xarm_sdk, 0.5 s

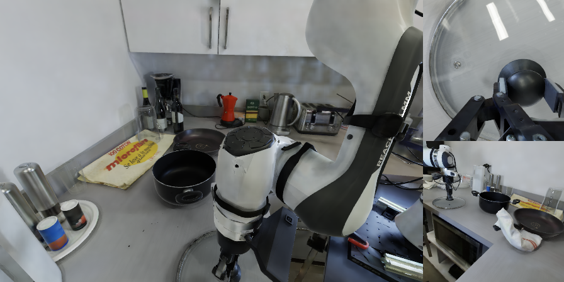R 368 327 53, 1 0 -100, -10 99 0, 47. Camera 279 531 496, 53 -72 -46, -80 -60 2
arm.set_servo_cartesian([367.6, 326.5, 52.8, 179.9, 0.4, -174.0])
arm.set_gripper_position(448)

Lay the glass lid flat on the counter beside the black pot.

arm.set_servo_cartesian([366.4, 324.8, 93.9, 180.1, -0.3, -174.0])
arm.set_gripper_position(848)
